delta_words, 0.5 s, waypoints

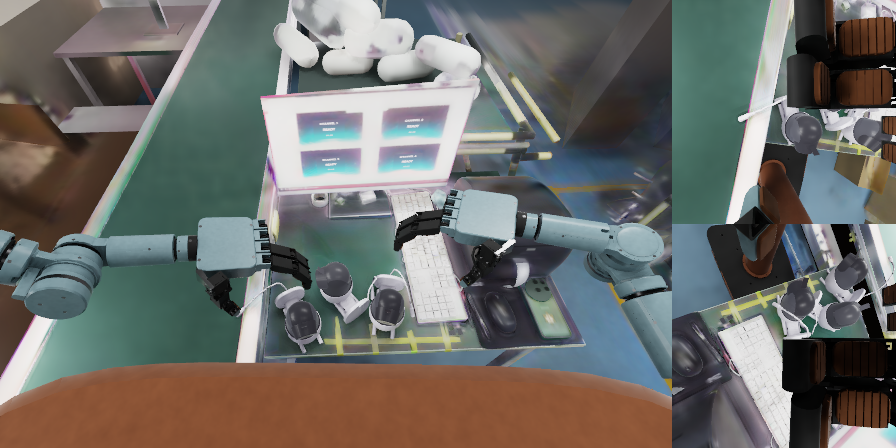R 204 533 327, 2 99 -17, 68 -14 -72, 123, tips -78 -50 122, -114 -187 106, -91 -203 100, -14 -81 60, 5 -91 52. L -151 551 273, -15 98 -14, 80 20 56, 120, tips -79 56 118, -107 191 103, -82 202 100, -12 82 61, 8 91 52. Base. Camera 804, -1 79 62, 100 1 0

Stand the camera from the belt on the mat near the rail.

R right 0 close 1t500499500i500500500m500500500r500500500l500500500 L down 1 near 2 tipaway 0 open 2t500500500i500499500m500499500r500500500l500500500 B500500501
